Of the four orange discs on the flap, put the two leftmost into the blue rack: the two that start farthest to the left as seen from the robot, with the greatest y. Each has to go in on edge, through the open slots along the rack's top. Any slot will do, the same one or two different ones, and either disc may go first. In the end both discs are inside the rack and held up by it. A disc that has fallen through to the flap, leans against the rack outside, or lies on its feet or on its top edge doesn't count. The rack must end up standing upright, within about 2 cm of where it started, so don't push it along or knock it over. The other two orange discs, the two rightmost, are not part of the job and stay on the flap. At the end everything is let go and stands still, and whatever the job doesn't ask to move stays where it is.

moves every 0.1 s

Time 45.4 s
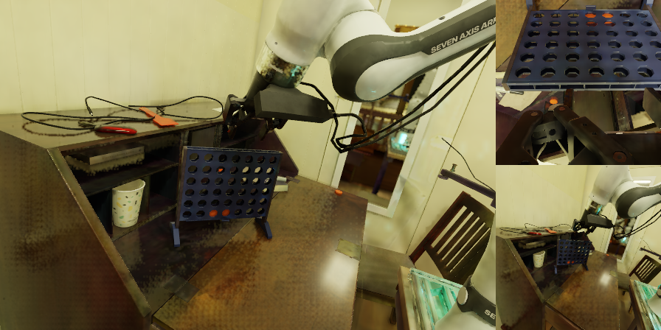C519 R505535403479584550407500463071e632449350

R512500482497500498500
R511502484497500498500
R510503484497500499500
R509502485
R509502485
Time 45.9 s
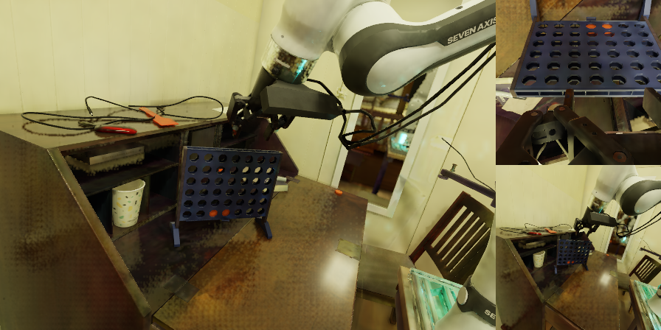C519 R508534399481585548407500463071e635449349

R509501486498500499500
R509501486
R508501487
R507502490
R506503492
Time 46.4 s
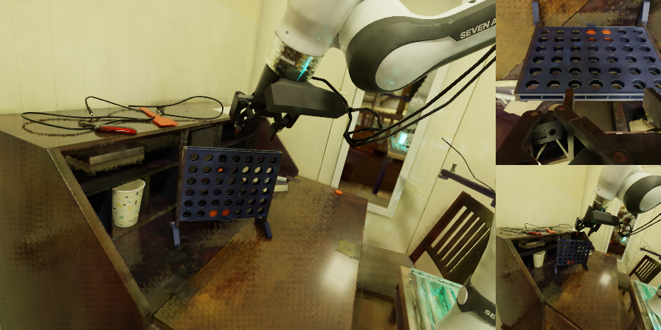C519 R509533396481586548407500463071e637449348

R505504494
R504504495
R504504495
R503503496
R503502497
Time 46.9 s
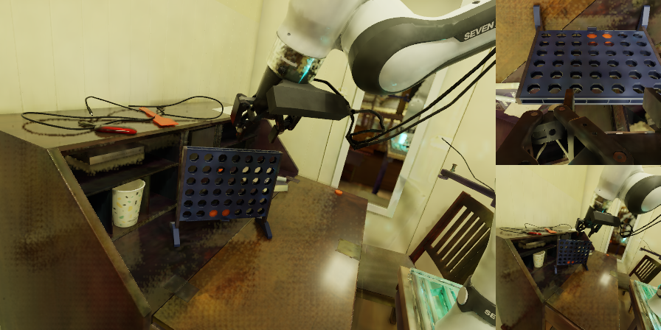C519 R510534394482586547407500463071e637449348

hold
hold
hold
hold
hold
